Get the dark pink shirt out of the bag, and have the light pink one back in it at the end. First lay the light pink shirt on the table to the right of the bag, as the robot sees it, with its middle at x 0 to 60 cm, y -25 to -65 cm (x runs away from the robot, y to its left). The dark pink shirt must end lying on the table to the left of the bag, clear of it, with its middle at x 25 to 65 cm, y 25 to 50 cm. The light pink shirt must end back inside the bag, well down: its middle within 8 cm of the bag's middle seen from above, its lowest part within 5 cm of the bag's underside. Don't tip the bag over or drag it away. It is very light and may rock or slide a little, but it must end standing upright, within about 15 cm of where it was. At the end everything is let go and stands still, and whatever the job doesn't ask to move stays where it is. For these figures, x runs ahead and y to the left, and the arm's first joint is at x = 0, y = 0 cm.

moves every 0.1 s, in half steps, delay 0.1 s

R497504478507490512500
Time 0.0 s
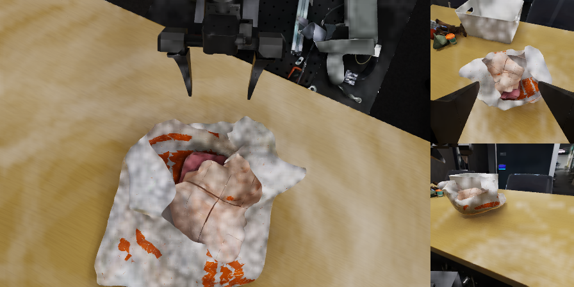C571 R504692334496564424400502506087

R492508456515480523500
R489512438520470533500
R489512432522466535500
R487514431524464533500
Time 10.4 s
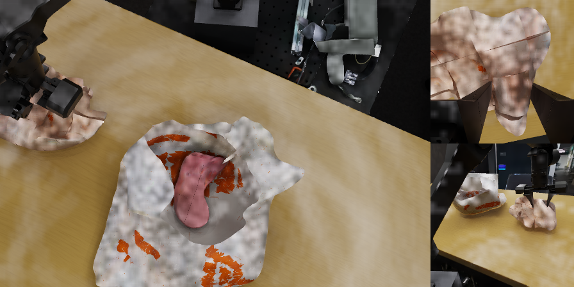C571 R417737354485599501413486547049

hold
hold
hold
hold
R500500502500500500538
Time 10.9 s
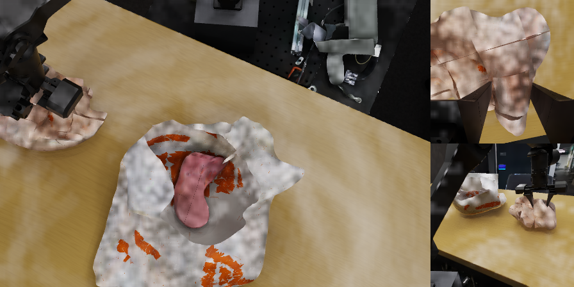C571 R417737354484599501413486547049

R500498500500500500538
R500500500500500500526
hold
hold
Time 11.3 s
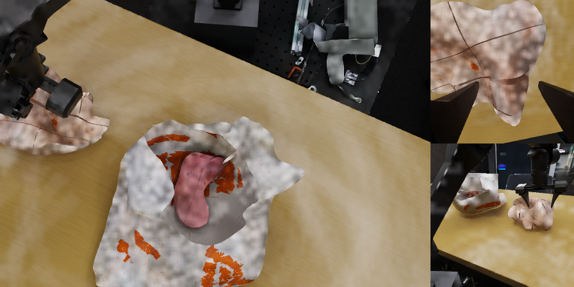C571 R417736354484599501413486547088

hold
hold
hold
hold
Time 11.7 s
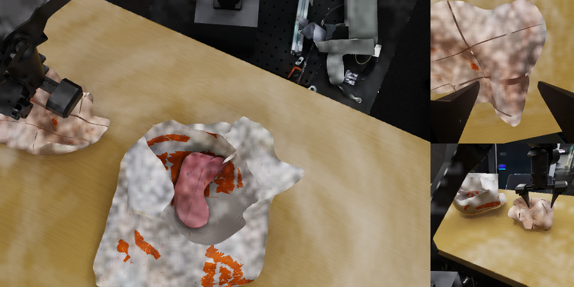C571 R417736354484599501413486547086

R502476502496500504500
R504454504493500510500
R508418506487500517500
R508398508483498523500
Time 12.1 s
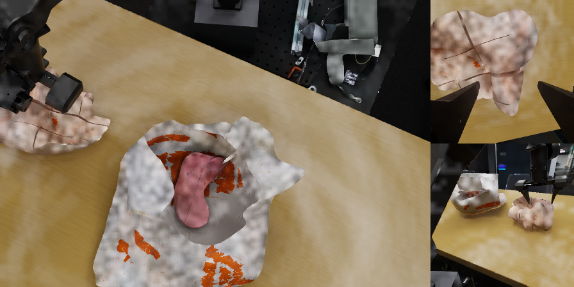C571 R417730354480598497413484547086

R508398508483498523500
R508410508485498519500
R504450504493500510500
R502484502
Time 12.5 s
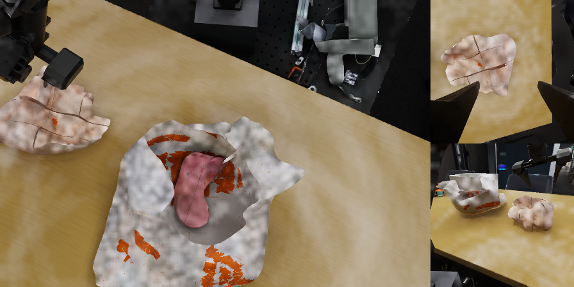C571 R419711355466593486416477548086

hold
hold
hold
hold
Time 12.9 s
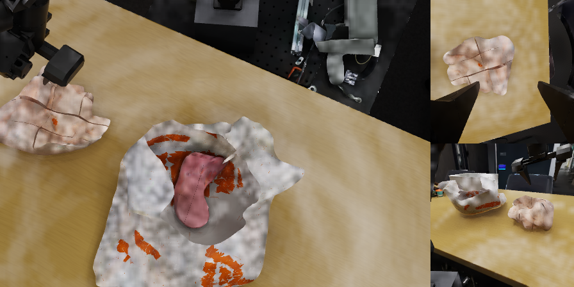C571 R419710355466593486416476548086

R521492487498500498500
R543482474496498498500
R576468456492498496500
R597460445488498495500
R615464434486498493500
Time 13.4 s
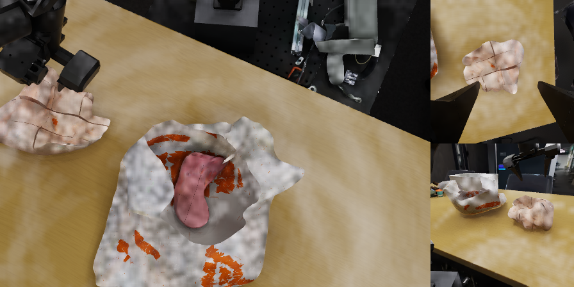C571 R429706349468593483415479548086

R619472432484498491500
R621486432483500485500
R623492430483500483500
R623498430485498481500
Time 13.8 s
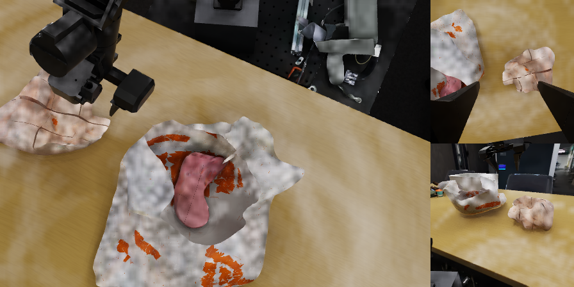C571 R454701335475593472413491549086

R625500432487498481500
R623514434493500478500
R617532434501500476500
R590572451519500479500
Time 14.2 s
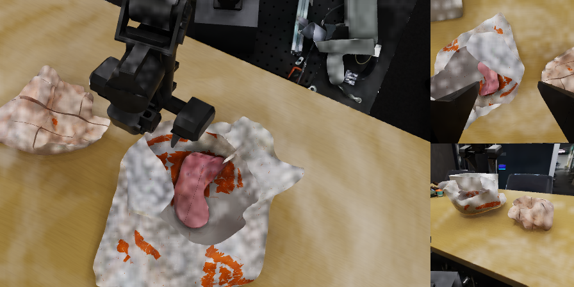C571 R479703321488593466413507549086

R561606469531500484500
R533602484534500490500
R520584491528500493500
R508542498514500497500
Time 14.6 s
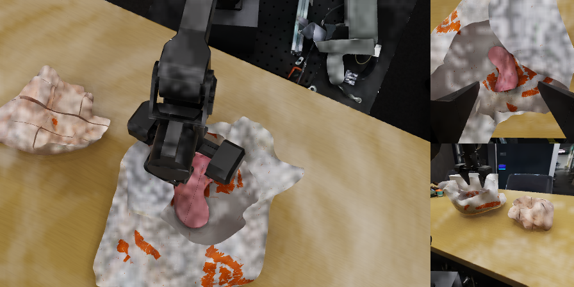C571 R490722315498599485413506550086

R502514500
hold
hold
hold
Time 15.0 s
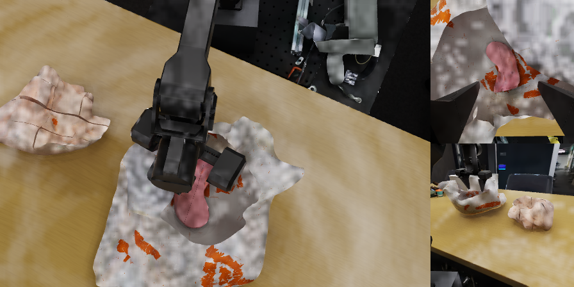C571 R491726315499599489413505550086

hold
R500522498504502500500
R500544498508502498500
R502572500514502497500
R502588500518500497500
R500584500514500499500
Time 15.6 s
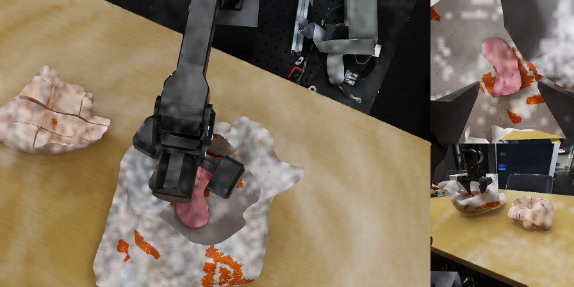C571 R491735315500600495414502551086

R502578500510500499500
R502572500
R502570500
R500560500
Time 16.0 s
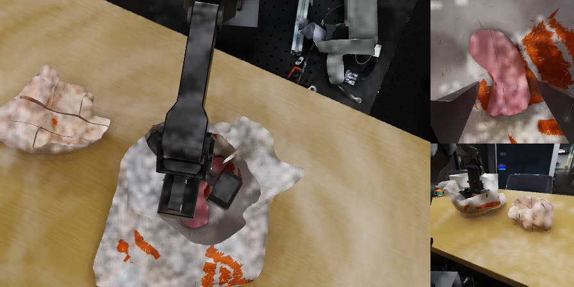C571 R491751315500600501414500551086

R500548500
R500526500500500500495
R500512502502500498495
R500508502502500498490
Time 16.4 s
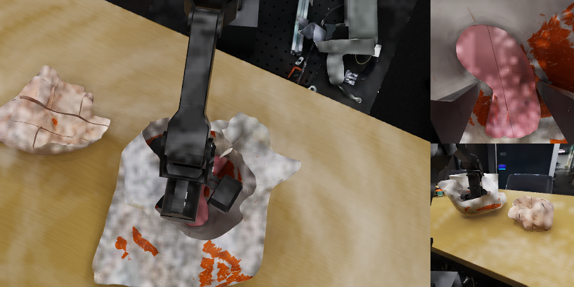C571 R491757315500600500414500551081

R500508504502500500490
R502508504502500500495
R500508504502500500490
R500506504502500500490
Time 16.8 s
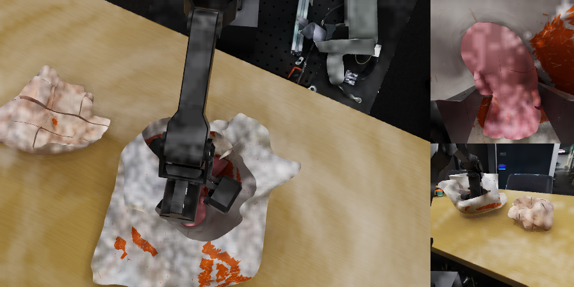C571 R491757315500600500414500551070

R500508504502500500490
R502506504502500498490
R502508504502500498495
R500506502502500500495
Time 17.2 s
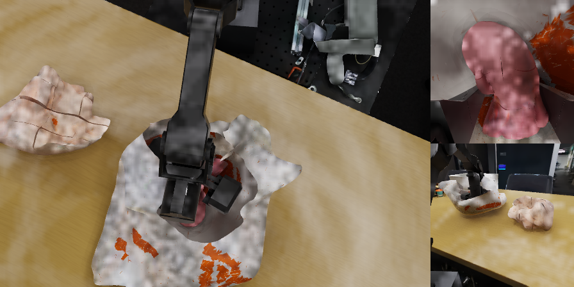C571 R491757315500600500414500551066

R500506504504500500495
R500506502502500500505
R500506502
R500508504
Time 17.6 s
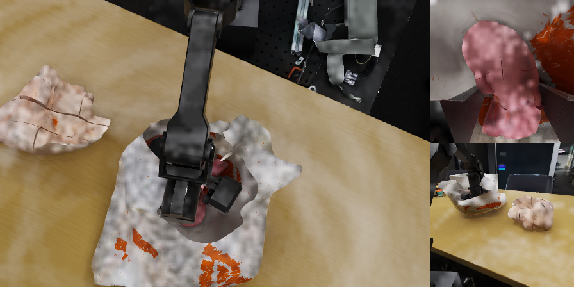C571 R491757315500600500414500551066

R500508504
R500508504
R500506504
R500506504
R500482504500500500500
R500456502498500500500
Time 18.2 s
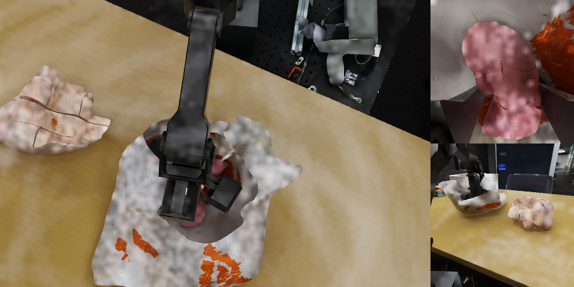C571 R491757315500600500414500551066

R500422502494500500500
R500396498488500503500
R502390498486500503500
R500392500486500503500
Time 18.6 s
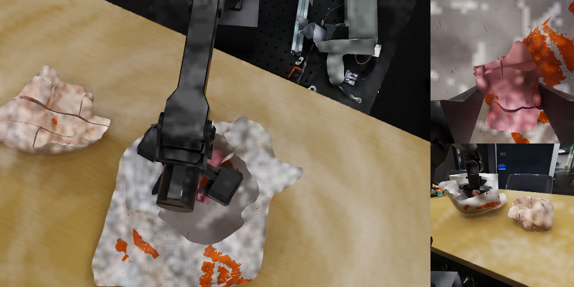C571 R491741315499600495414502551066

R502386502480500503500
R500378504474500503500
R502368504462500506500
R502362506456500508500
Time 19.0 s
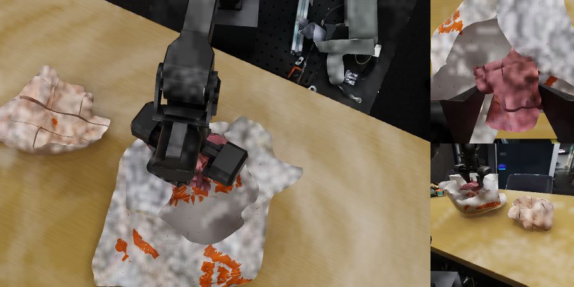C571 R491717315497598479414508550066

R500380506460500506500
R502394506466500506500
R502444504482500503500
R500482502494500500500
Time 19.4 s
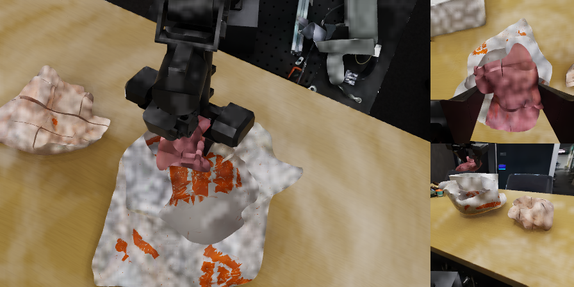C571 R491694316493589455413517547066

hold
hold
hold
hold
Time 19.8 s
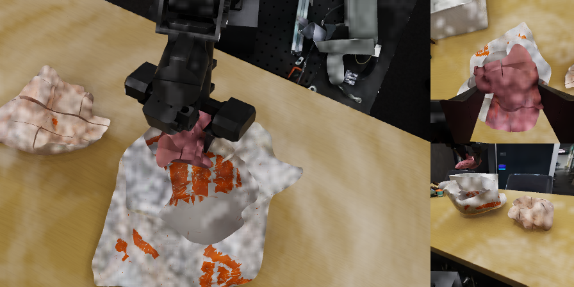C571 R491693316493588454413517547066

R524500507500492502500
R551498513500484502500
R587498526500472502500
R608498535500466504500
R624498538500460504500
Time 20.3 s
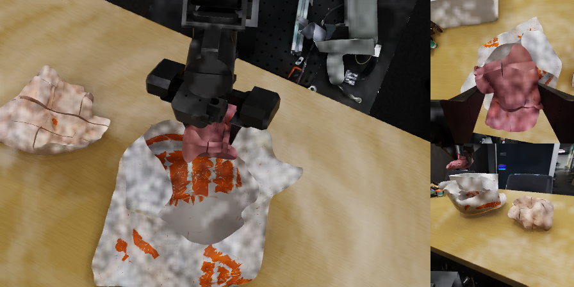C571 R504693320498589454408516535066

R628498540500458504500
R630498542500456502500
R630498542498456502500
R632498541500456502500
